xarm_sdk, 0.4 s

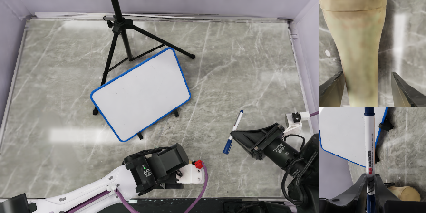R 238 -220 162, 73 51 -46, -25 -43 -87, 9. L 140 -16 24, -1 -42 -91, -100 1 1, 56. Camera 141 8 738, 29 -1 -96, 0 -100 1
right.set_servo_cartesian([237.9, -220.1, 161.5, -117.8, -11.0, -49.6])
right.set_gripper_position(87)
left.set_servo_cartesian([139.7, -16.2, 24.1, 179.4, -24.7, -90.2])
left.set_gripper_position(556)

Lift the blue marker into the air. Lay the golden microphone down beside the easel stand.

right.set_servo_cartesian([237.8, -220.3, 161.1, -117.9, -10.9, -49.6])
right.set_gripper_position(0)
left.set_servo_cartesian([140.9, -5.1, 45.4, 179.3, -24.4, -89.8])
left.set_gripper_position(550)
